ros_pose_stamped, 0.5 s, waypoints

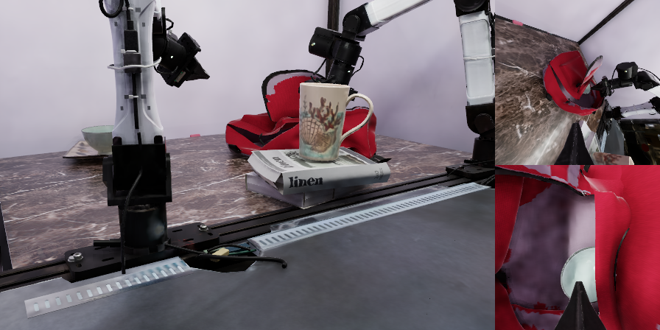R 333 -199 100, 17 26 -95, 98 3 18, 0. L 368 129 219, 31 -86 -41, -43 -51 75, 0. Camera -552 563 269, 83 -49 -25, -51 -86 -1
right_pose: {position: {x: 0.3327, y: -0.1994, z: 0.1005}, orientation: {x: -0.678, y: -0.718, z: -0.154, w: 0.029}}
right_gripper: {position: 0.0000}
left_pose: {position: {x: 0.3679, y: 0.1290, z: 0.2192}, orientation: {x: 0.831, y: -0.113, z: 0.251, w: 0.483}}
left_gripper: {position: 0.0000}

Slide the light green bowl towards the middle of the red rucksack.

right_pose: {position: {x: 0.3159, y: -0.2033, z: 0.0551}, orientation: {x: -0.674, y: -0.728, z: -0.102, w: 0.071}}
